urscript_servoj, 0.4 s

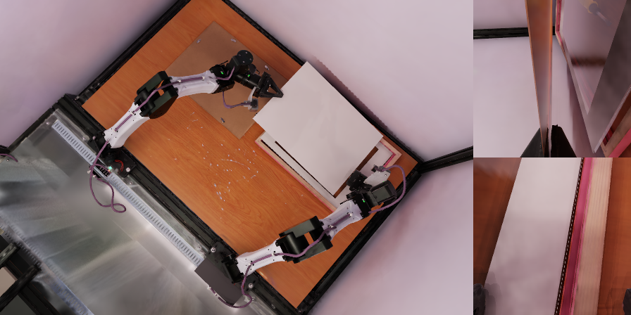R joints -20 134 100 -18 -14 -25, 562 -469 29, 63 2 -77, 14 -99 8, 85. L joints -18 144 108 19 52 105, 559 -25 121, 30 -94 -18, -3 18 -98, 1. Camera 110 -227 1357, 14 13 -98, 67 -74 0
servoj([-0.3460, 2.3472, 1.7391, -0.3101, -0.2438, -0.4404]) # right
rq_move(5) # right
servoj([-0.3204, 2.5202, 1.8765, 0.3398, 0.9114, 1.8393]) # left
rq_move(251) # left

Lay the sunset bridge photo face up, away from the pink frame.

servoj([-0.3446, 2.3526, 1.7350, -0.3146, -0.2364, -0.4348]) # right
rq_move(3) # right
servoj([-0.2530, 2.4329, 1.9207, 0.2941, 1.0005, 1.7140]) # left
rq_move(255) # left
